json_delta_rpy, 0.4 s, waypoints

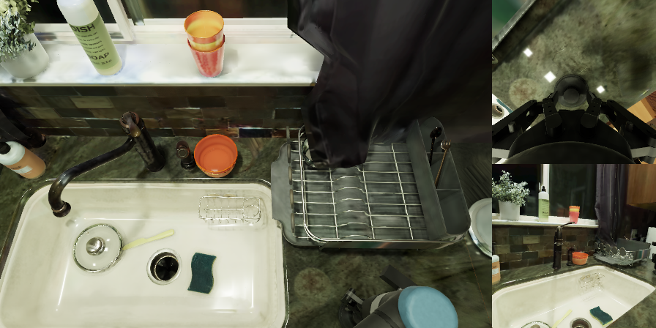R 372 -332 40, 0 0 -100, -64 -77 0, 60. Camera 358 -74 823, 45 1 -89, 1 -100 -1

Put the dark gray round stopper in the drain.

{"arm": {"position": {"x": 0.0, "y": 2.6, "z": -3.2}, "rotation": {"roll": 0.1, "pitch": 0.1, "yaw": 0.0}, "grip": 0.71}}
